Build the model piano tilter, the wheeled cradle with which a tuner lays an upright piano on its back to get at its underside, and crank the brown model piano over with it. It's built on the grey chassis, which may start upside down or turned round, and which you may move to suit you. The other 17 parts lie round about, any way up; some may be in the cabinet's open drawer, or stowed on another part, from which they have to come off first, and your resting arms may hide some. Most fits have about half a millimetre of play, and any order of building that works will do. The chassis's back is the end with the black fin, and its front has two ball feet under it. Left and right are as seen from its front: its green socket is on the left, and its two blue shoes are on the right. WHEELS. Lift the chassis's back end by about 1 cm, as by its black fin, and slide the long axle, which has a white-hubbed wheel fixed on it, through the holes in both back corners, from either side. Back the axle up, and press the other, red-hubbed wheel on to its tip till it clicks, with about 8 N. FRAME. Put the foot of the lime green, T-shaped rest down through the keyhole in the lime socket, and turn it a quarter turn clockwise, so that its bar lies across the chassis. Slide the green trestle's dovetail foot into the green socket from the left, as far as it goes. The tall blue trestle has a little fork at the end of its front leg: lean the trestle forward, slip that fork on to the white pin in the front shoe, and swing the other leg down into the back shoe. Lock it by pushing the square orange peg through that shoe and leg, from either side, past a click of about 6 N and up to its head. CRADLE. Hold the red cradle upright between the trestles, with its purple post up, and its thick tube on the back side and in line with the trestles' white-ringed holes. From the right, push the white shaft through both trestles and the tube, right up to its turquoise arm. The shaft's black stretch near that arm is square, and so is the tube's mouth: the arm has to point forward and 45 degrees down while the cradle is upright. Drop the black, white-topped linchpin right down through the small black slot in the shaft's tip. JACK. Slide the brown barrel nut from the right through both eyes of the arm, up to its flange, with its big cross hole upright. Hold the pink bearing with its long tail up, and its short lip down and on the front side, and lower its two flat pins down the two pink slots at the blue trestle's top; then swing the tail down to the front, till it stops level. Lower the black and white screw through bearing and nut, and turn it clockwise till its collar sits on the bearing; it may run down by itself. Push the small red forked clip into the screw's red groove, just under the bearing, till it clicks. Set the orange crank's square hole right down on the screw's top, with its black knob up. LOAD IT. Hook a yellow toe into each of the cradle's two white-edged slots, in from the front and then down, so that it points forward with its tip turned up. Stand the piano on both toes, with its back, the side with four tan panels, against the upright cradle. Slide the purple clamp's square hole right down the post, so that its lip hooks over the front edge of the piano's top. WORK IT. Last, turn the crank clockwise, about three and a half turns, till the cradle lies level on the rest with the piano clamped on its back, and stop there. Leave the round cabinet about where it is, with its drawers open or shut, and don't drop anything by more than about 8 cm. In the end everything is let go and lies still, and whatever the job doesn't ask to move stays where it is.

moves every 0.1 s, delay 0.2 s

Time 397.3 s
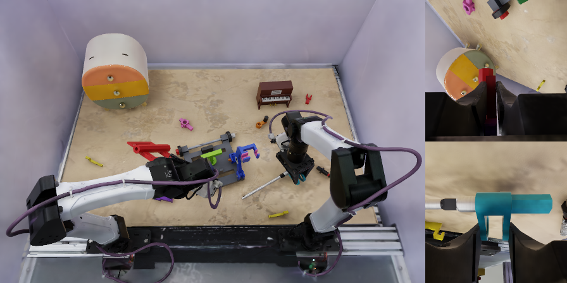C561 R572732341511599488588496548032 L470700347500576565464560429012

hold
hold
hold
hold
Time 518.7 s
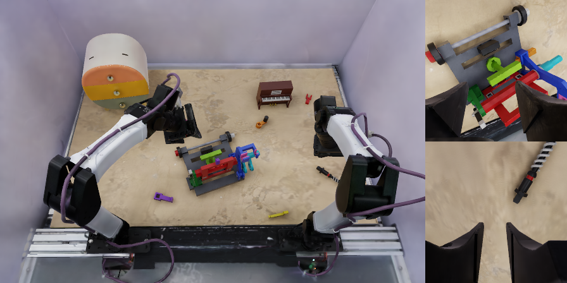C561 R600720367550587499476513404030 L484706374538583540588454512061

R557485482482509468500 L470537557485458524500
R546483484485506473500 L465535554487459521500
R530483487489503481500 L460526542489465517500
R520485489492501486500 L460518529491471514500
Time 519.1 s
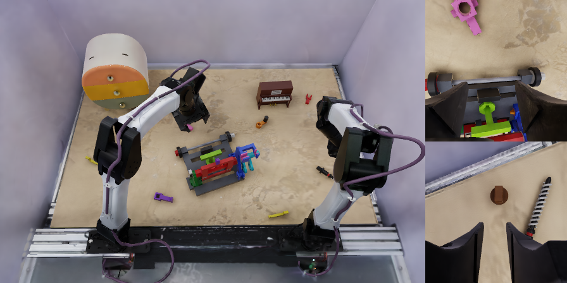C561 R619722364572565476465505407030 L485721396505594533584478550061

R513488489493500491500 L465509511492480511500
R510489490493500493500 L474502504493486509500
R509490490494500494500 L480499497494492507500
R508491490494500494500 L483498494495495506500
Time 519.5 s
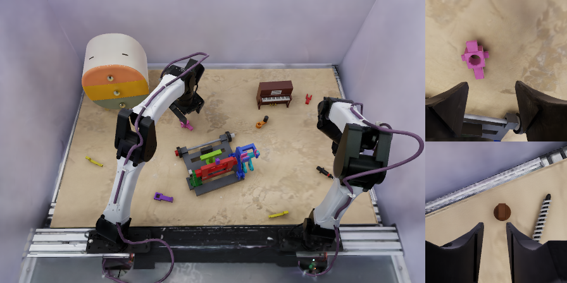C561 R623721364577558473464505407030 L478728409489596527569488571061

R507492491494500495500 L483499491495496506500
R505494493495500496500 L484498492496497506500
R503497496497500498500 L484498494497498506500
L485498495497498505500
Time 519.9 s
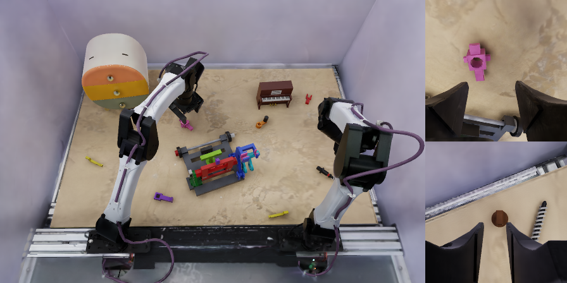C561 R625719362579554471464503407030 L477729409486596524566491574061

L487498496498498505500
R499502501 L491497497499499503500
R499502501 L495499498
R499501501
